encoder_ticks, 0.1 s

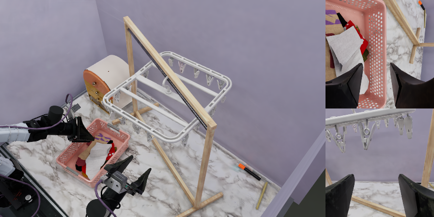R joints 35 42 44 22 28 -8, 279 -207 432, 93 9 36, 12 -99 -7, 70. L joints -10 69 35 5 16 -50, 335 177 153, 78 -41 -47, 12 -65 75, 45. Camera -86 -638 1371, 48 43 -76, 67 -74 0
2448,2521,2549,2301,2369,1957,70,1937,2831,2448,2101,2233,1476,45

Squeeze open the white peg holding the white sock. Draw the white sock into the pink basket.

2448,2521,2549,2301,2369,1957,70,1913,2729,2492,1975,2208,1606,51
